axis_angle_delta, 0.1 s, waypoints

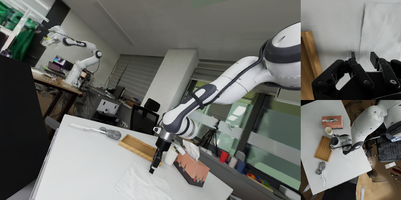R 604 112 14, -2 0 -100, -88 47 2, 40. Camera 151 437 291, 95 -31 8, -32 -84 44

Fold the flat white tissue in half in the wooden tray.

position: 0.2 0.1 -1.3; rotation: -0.04 -1.00 -0.02 1.0; gripper: 3.9
